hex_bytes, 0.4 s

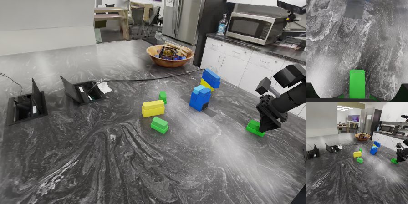R 450 414 451, -36 88 30, 63 0 78, 49. Camera 454, 3 58 82, 100 -5 0

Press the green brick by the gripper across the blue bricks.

8028058017F67F8806E56
